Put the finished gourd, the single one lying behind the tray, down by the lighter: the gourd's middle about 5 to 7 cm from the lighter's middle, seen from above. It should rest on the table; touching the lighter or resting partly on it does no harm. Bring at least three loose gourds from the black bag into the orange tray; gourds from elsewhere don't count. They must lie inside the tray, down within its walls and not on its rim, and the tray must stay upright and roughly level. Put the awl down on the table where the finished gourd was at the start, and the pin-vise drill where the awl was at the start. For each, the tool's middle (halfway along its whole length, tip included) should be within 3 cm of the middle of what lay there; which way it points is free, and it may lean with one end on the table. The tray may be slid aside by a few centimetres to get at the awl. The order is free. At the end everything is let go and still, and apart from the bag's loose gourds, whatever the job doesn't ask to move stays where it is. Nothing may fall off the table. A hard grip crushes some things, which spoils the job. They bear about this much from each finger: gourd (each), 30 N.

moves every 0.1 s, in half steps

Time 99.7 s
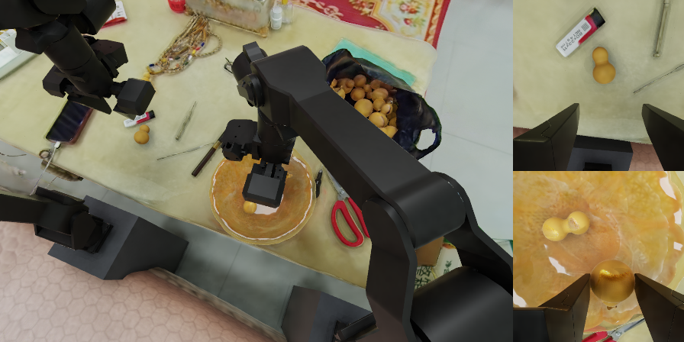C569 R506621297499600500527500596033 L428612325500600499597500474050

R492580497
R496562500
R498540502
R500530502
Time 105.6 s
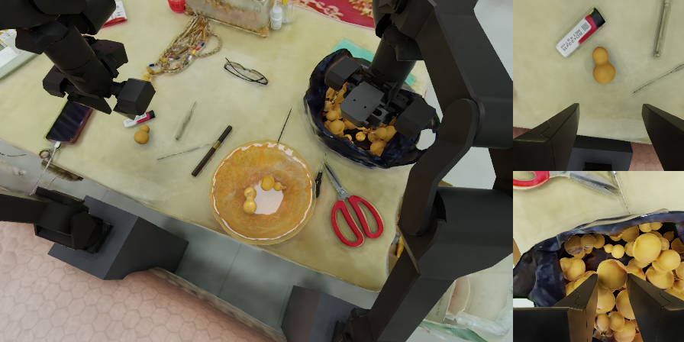C569 R553613321508600498431507572021 L428613325500600499597500474050

hold
hold
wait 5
R487502489
R474502480500500502500
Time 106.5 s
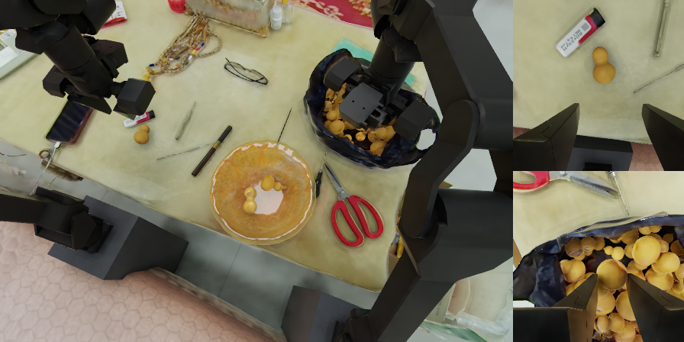C569 R552613319508600498431507572021 L428613325500600499597500474050

R438506455498500506500
R413506434500500506500
R393510418500500506500
R385508414501500508500
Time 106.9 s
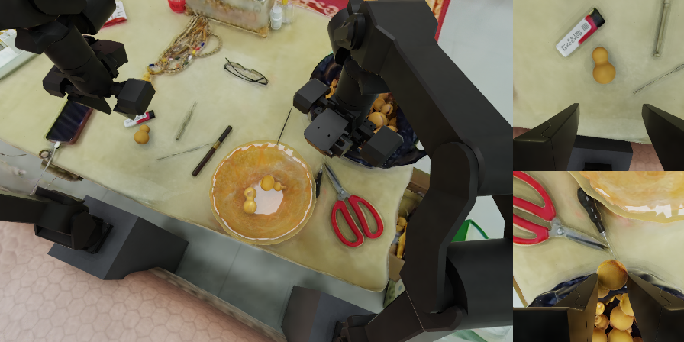C569 R534614306505600498431505572021 L428613325500600499597500474050

R383508413501500508500
R383508413501500508500
R391522418500500506500
R400532423500500506500
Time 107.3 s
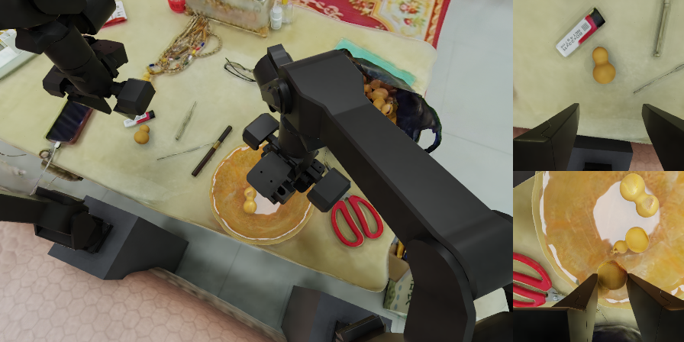C569 R512616289501600499431501572021 L428613325500600499597500474050

R434560451
R468580476
R492578495
R498564498
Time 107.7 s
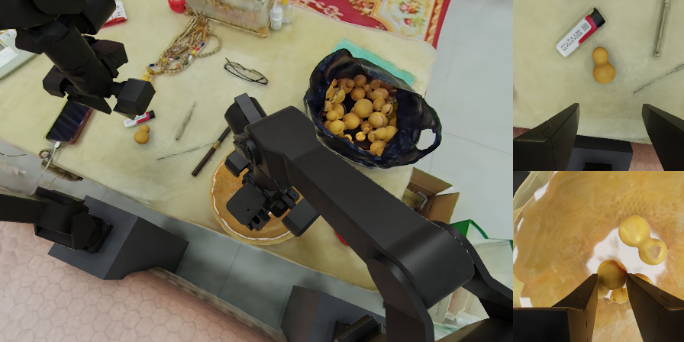C569 R506630284500600500431500572021 L428613325500600499597500474050

R500542500
R500528500
R500516500498500502514
R500508498498500502511
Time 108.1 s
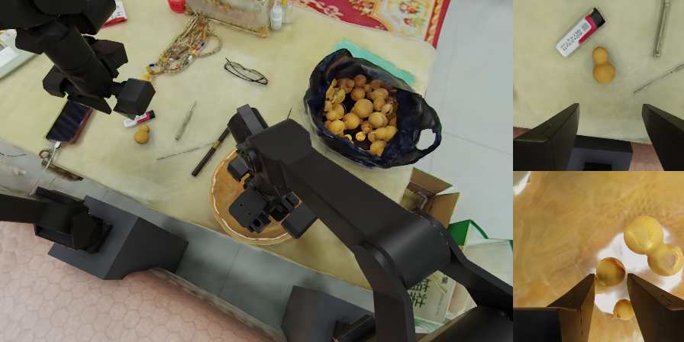C569 R506635284500600499431500573031 L428613325500600499597500474050

R500502500500500500506
hold
hold
hold
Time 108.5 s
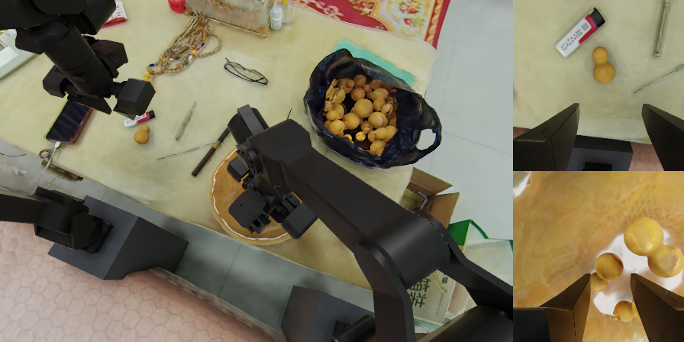C569 R506635284499600499431500572032 L428613325500600499597500474050

hold
R506486502500494500500
R510470505500490500500
R528442520502476500500
R544422527502468498500
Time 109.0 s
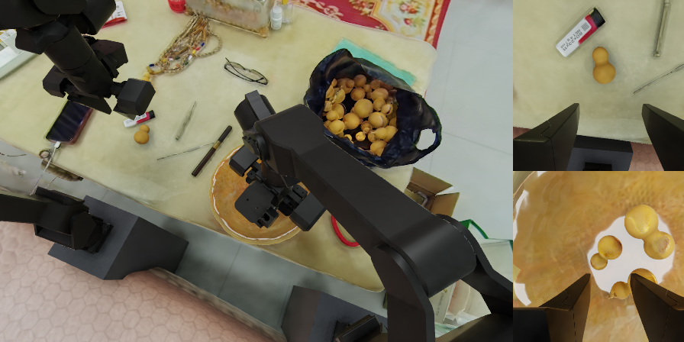C569 R509627287499600499424500565032 L428613325500600499597500474050

R576442548502460498500
R599472563502458496500
R610492572502458496500
R608496570502458496500
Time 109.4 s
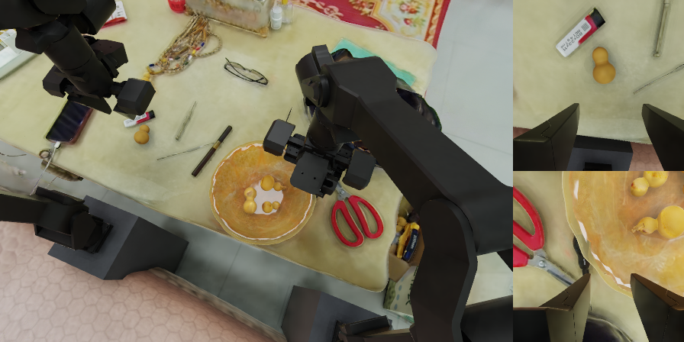C569 R528622299499600500408500540032 L428612325500600499597500474050

R580524552500470498500
R553550536500480500500
R515558515500490500500
R494552502
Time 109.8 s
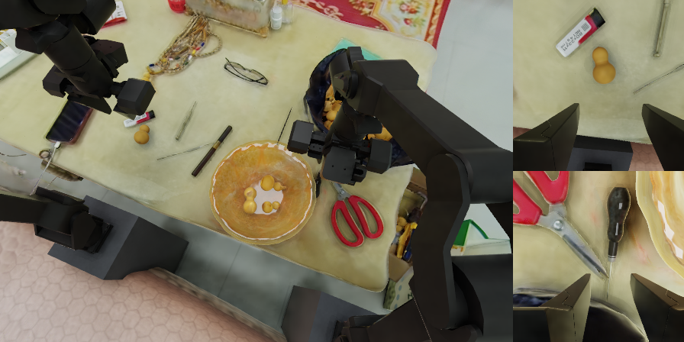C569 R537631305499600499404500528032 L428612325500600499597500474050

R475528492
R467510486
R463500487
R463500485
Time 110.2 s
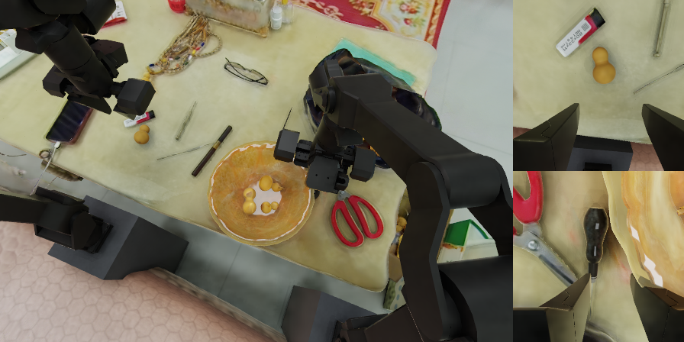C569 R531633302499600499404500528032 L428612325500600499597500474050

R469500486
R473500488
R498498496496502502500
R519492507494502502500
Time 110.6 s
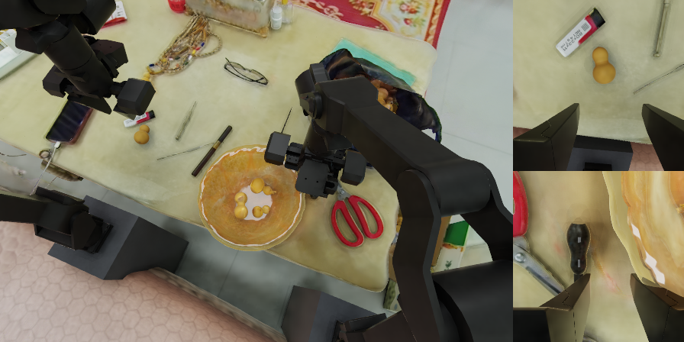C569 R527633301500600499404500528032 L428612325500600499597500474050

R538488501475508508500
R542484493459512513500
R531486492463510513500
R518492495477506508500
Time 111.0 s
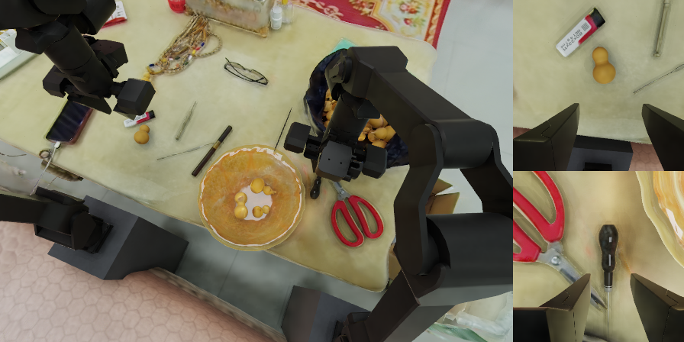C569 R535630299492597477406500535032 L428613325500600499597500474050

R506496502490502503500
R502498500
hold
hold
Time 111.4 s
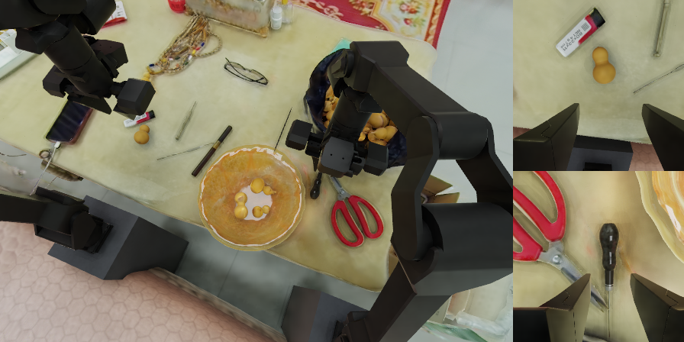C569 R535630300490596474407500535032 L428613325500600499597500474050

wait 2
R498516496
R496532494
R495544490
R495548490
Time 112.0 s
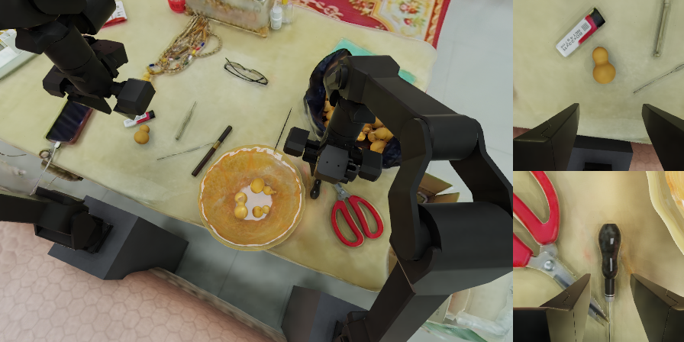C569 R534636299490596474406500535032 L428613325500600499597500474050

R495538490
R498526494
R498510496500498500495
R498504498500498500495
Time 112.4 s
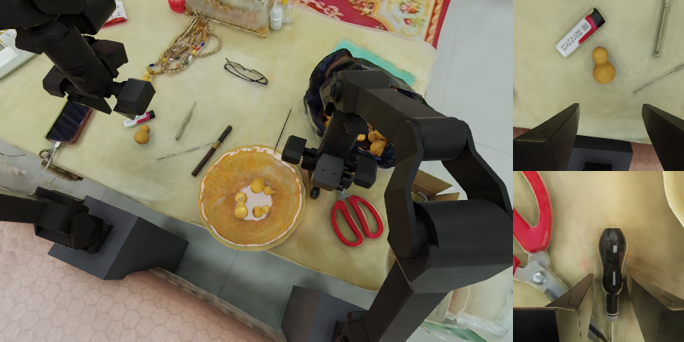C569 R534641298490596474406500535026 L428613325500600499597500474050

R500502500500500500490
R500500500500500502490
R502500500500500500490
R500500500500500500492
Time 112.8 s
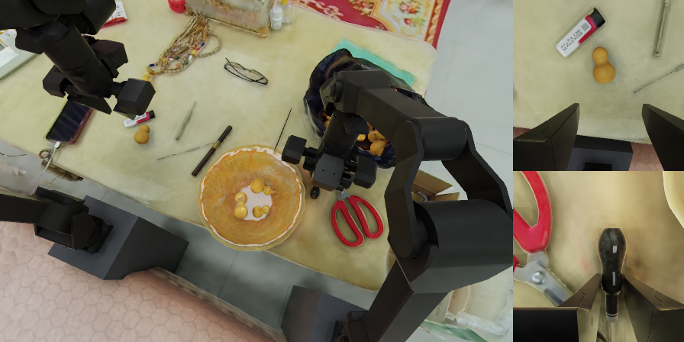C569 R534641298490596474406500535015 L428613325500600499597500474050

R500500500500500500495
R500500500500500500493
R500500500500500500495
R500500500500500500495
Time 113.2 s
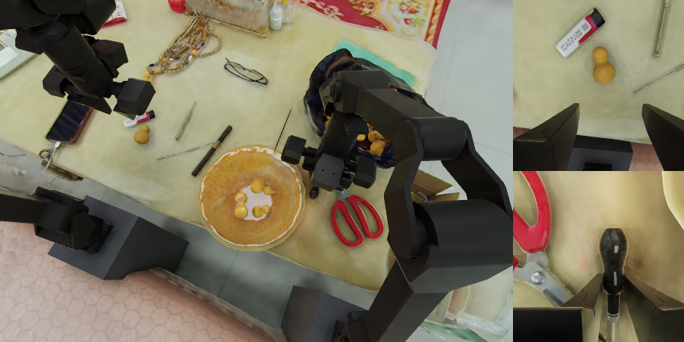C569 R534641298490596474406500535014 L428613325500600499597500474050

R501490490500500500505
R500478480
R500460470
R500446468
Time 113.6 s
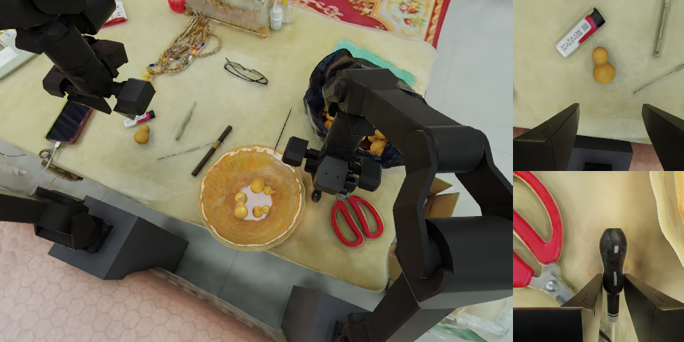C569 R534635294490596474406500535014 L428613325500600499597500474050

R498434476
R501428488
R500444496
R500464498
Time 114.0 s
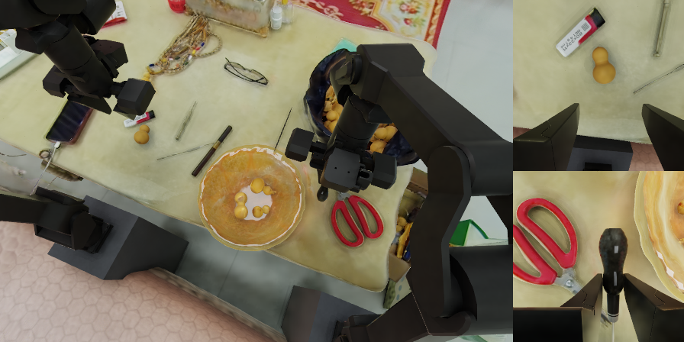C569 R534623291490596473406500535014 L428613325500600499597500474050

R500486498
R500494500
hold
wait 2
R487494513498516500500
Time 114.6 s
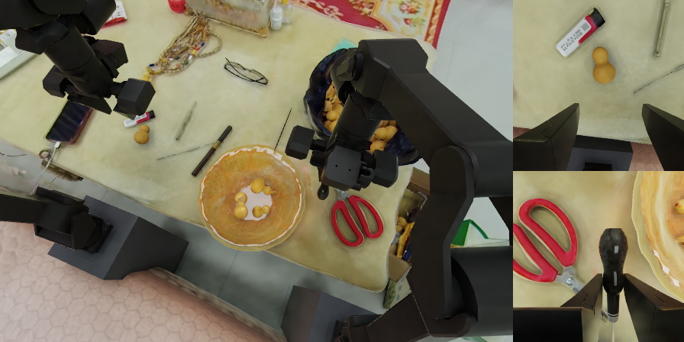C569 R533621292490596474407500536014 L428613325500600499597500474050

R474488524496532500500
R438480557494568502500
R414476579492596503500
R395482596490616503500
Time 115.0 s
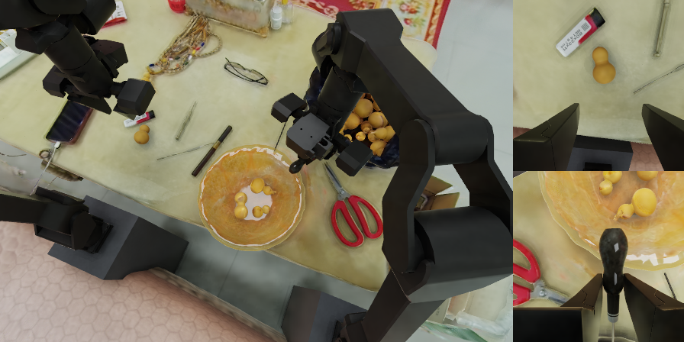C569 R520618304478595478437504577014 L428613325500600499597500474050

R389490603488620503500
R392506605488616503500
R397516600486612503500
R433554563486572499500
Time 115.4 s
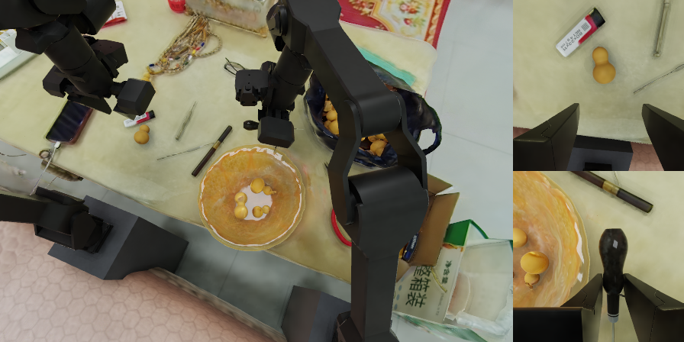C569 R499621323468594490509513599014 L428613325500600499597500474050

R468586530486534495500
R493588509490508497500
R498572502
R500546500
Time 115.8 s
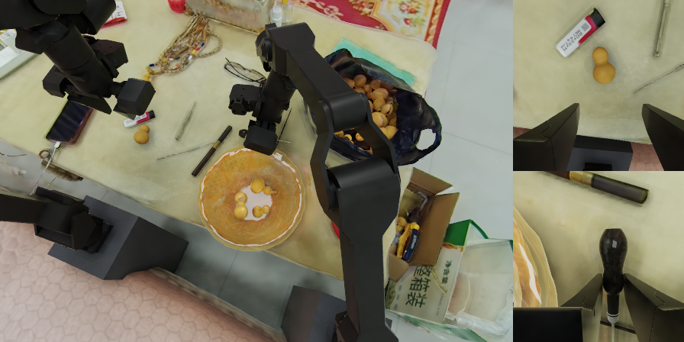C569 R497637325470595488518518597014 L428612325500600499597500474050

R500532502
R500514502500500500514
R498506500500500500513
R498502500500500500508
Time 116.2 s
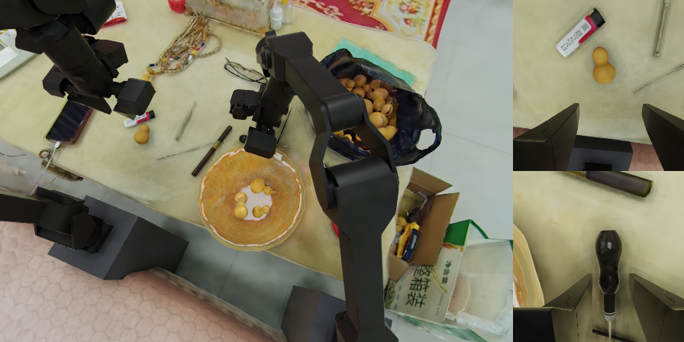C569 R497640325470595488518518597026 L428612325500600499597500474050

hold
hold
hold
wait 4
R506484500 L515508507504500498495
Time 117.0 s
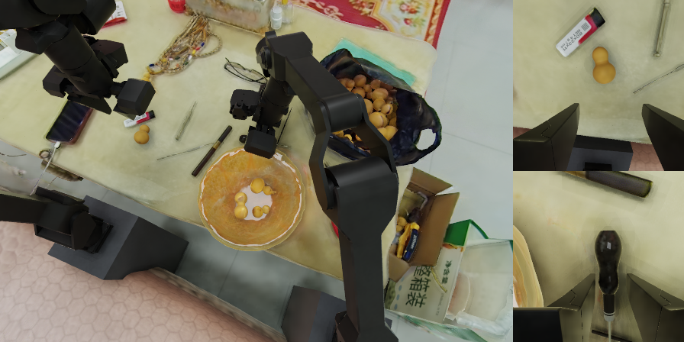C569 R497640325470595488518518597025 L428613325500600499597500474050

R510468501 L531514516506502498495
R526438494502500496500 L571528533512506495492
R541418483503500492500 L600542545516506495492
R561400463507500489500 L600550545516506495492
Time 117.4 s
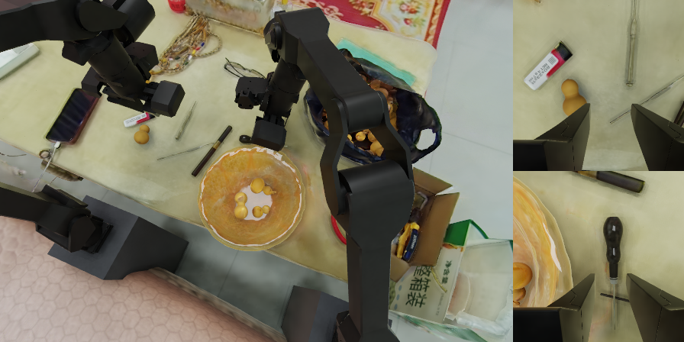C569 R503626323473596489518516597025 L443620332503600508596499471033

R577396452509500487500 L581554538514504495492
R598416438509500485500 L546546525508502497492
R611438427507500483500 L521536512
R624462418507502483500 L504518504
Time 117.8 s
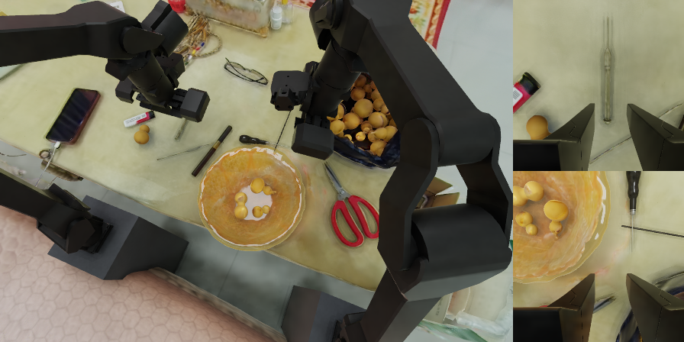C569 R523610311482598495519509598025 L451628336504599513595500469025

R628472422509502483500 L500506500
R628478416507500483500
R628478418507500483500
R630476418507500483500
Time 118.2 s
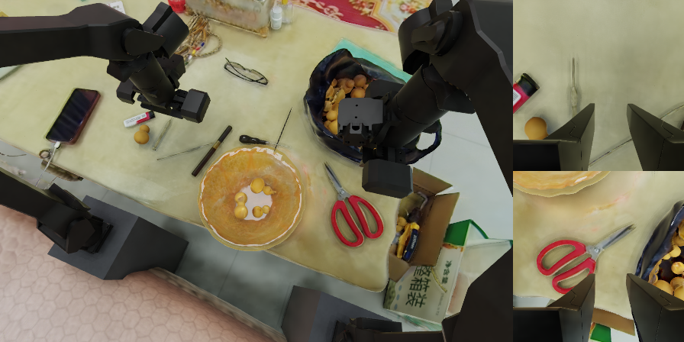C569 R549604294492600500520501598025 L451628336504599513595500469025

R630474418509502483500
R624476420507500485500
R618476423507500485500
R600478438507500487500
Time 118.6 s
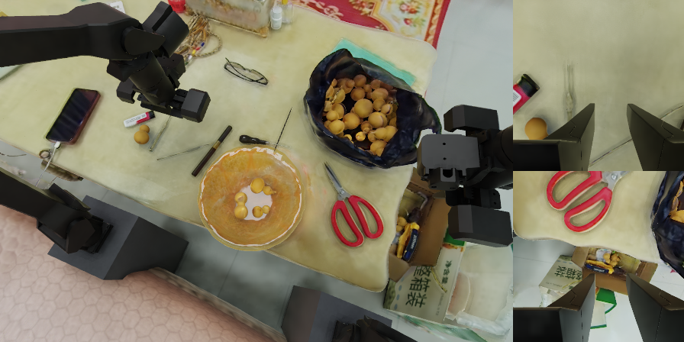C569 R573599279501600506520494598025 L451628336504599513595500469025

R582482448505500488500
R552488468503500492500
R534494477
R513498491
